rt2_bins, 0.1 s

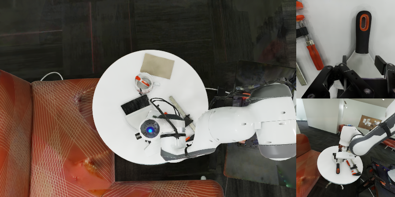R 586 128 78, 0 -1 -100, 85 53 -1, 62. Camera 578 179 1422, 3 -16 -99, -99 -15 -1

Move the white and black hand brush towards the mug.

0 129 130 129 128 128 129 75
